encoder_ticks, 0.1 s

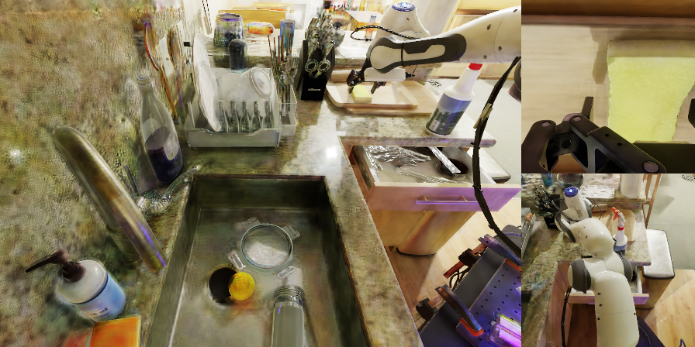R joints -27 68 17 -45 -25 129 25, 822 -316 205, 27 -21 -94, 59 81 0, 88. Camera 265 615 662, 58 -44 -68, -59 -81 2
1738,2817,2238,1540,1760,3514,2331,88

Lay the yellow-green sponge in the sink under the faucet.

1738,2817,2238,1540,1760,3514,2331,89
